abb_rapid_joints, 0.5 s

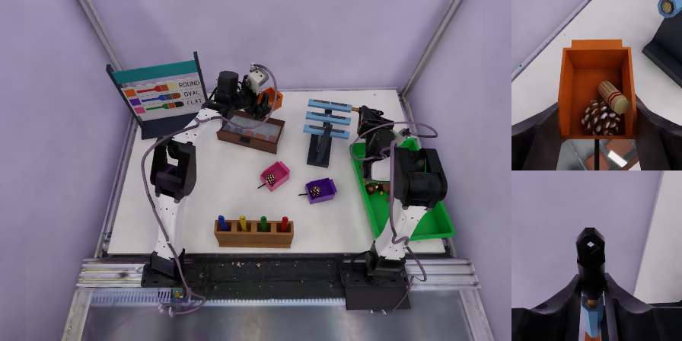R joints -4 113 44 68 9 89, 517 -333 164, 97 -22 -2, -2 0 -100, 22. L joints -20 127 105 -3 30 14, 556 20 177, 56 -74 -37, -80 -60 -1, 66. Camera -157 29 973, 48 2 -88, 0 -100 -3
T_ROB_R: MoveAbsJ [-4.5,112.6,44.4,68.0,8.8,89.3], vmax, fine, tool0;
T_ROB_R: g_MoveTo 21.8;
T_ROB_L: MoveAbsJ [-20.3,127.3,105.0,-2.9,30.4,14.0], vmax, fine, tool0;
T_ROB_L: g_MoveTo 65.8;

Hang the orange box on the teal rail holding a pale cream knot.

T_ROB_R: MoveAbsJ [-4.5,112.3,44.0,68.1,8.7,89.6], vmax, fine, tool0;
T_ROB_R: g_MoveTo 0.0;
T_ROB_L: MoveAbsJ [-14.8,117.8,95.6,-8.6,25.1,12.0], vmax, fine, tool0;
T_ROB_L: g_MoveTo 25.0;
